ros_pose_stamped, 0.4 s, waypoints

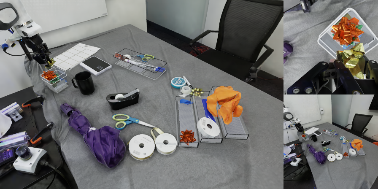R 306 178 157, 10 -6 -99, 45 89 -1, 33. Camera 285 -726 614, 39 63 -68, 82 -57 -6
pose: {position: {x: 0.3058, y: 0.1780, z: 0.1574}, orientation: {x: 0.229, y: 0.972, z: -0.019, w: 0.056}}
gripper: {position: 0.0328}

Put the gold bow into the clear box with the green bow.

pose: {position: {x: 0.3122, y: 0.1868, z: 0.1578}, orientation: {x: 0.250, y: 0.967, z: -0.013, w: 0.050}}
gripper: {position: 0.0000}
